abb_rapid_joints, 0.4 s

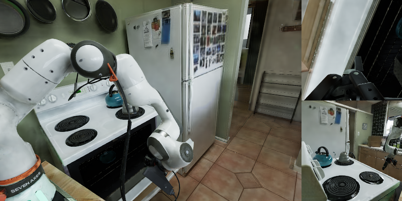R joints -32 52 -12 -110 60 118 -99, 412 -237 -93, 19 66 -73, -17 75 64, 43. Camera -77 -600 545, 78 51 -37, 52 -85 -8
MoveAbsJ [-32.0,52.2,-12.4,-109.9,59.7,118.4,-98.6], vmax, fine, tool0;
g_MoveTo 43.2;

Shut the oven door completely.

MoveAbsJ [-33.1,56.6,-13.1,-104.7,57.2,114.5,-94.5], vmax, fine, tool0;
g_MoveTo 43.5;
